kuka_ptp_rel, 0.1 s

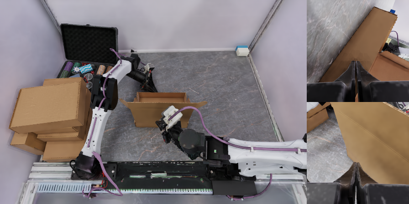R joints 80 62 37 11 37 7, 153 15 224, 72 66 -20, 68 -73 2, 0. L joints -17 155 131 -65 60 -10, 417 27 42, -23 -84 -50, 1 -51 86, 0. Camera -110 12 852, 49 3 -87, 1 -100 -3

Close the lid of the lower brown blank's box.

R: PTP_REL {A1 -0.10, A2 -0.04, A3 -0.09, A4 0.09, A5 -0.18, A6 -0.14}
